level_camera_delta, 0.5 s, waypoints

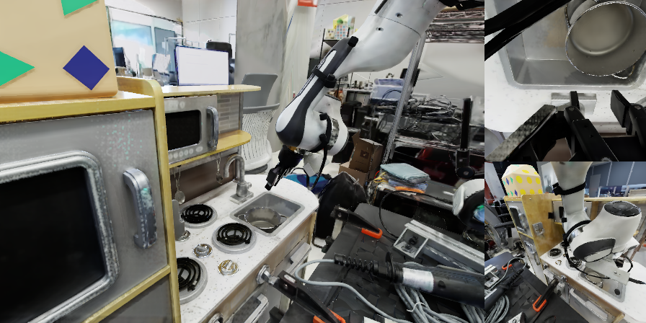R 118 363 733, -33 91 24, -60 0 -80, 37. Camera 473, 2 36 93, 100 -4 0

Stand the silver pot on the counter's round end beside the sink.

R511596526500496500499
